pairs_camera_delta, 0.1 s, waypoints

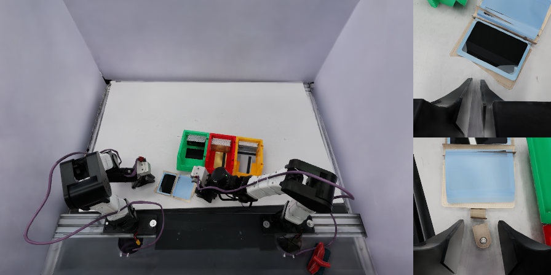R -28 218 953, -79 11 61, 27 -82 50, 44. L -232 177 977, 84 9 53, 22 84 -50, 10. Camera 957, 1 -52 -86

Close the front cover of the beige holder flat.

R: position x=+0 y=+4 z=+5 rotation rx=-0.3 ry=+0.5 rz=-0.4 grip=-15 | L: position x=+0 y=+5 z=+0 rotation rx=-0.1 ry=-0.6 rz=+0.6 grip=-1
